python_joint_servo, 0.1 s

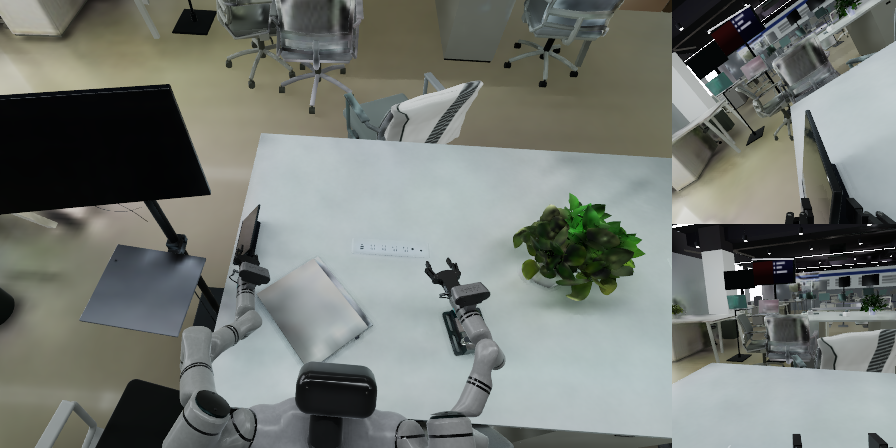R joints 10 116 -56 -86 -109 -51 122, 519 -316 232, 93 27 -26, 27 -96 -3, 64. L joints -41 -101 154 42 43 -44 -104, 595 321 100, 94 20 -28, 1 -83 -56, 36. Camera -88 -4 1321, 56 1 -83, 6 -100 3
right.servo_j([0.181, 2.020, -0.985, -1.502, -1.906, -0.893, 2.123])
right.gripper.move(0.064)
left.servo_j([-0.716, -1.770, 2.681, 0.739, 0.754, -0.774, -1.818])
left.gripper.move(0.036)

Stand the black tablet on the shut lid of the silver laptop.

left.servo_j([-0.746, -1.795, 2.679, 0.669, 0.765, -0.741, -1.850])
